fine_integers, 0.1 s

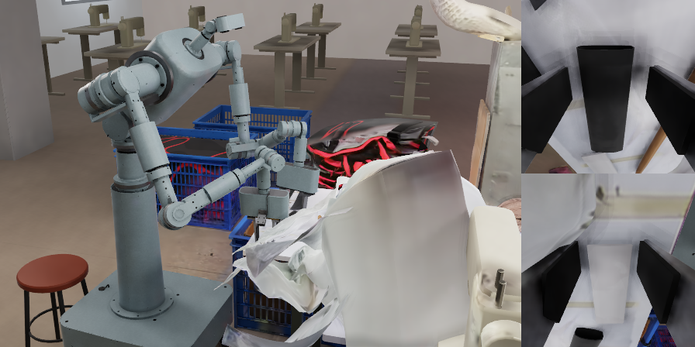R 353 -97 14, -2 14 -99, -100 -10 0, 48. L 390 113 20, -3 -13 -99, 98 -22 0, 61. Camera 902 -1682 850, -32 88 -34, 94 34 0
35270,-9728,1405,-22546,20425,1678,4816,38995,11285,2007,23826,19116,-1632,6148

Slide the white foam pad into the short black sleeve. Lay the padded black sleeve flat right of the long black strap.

35165,-9734,1582,-22637,20343,1673,4785,38834,11198,1923,23829,19097,-1643,6064
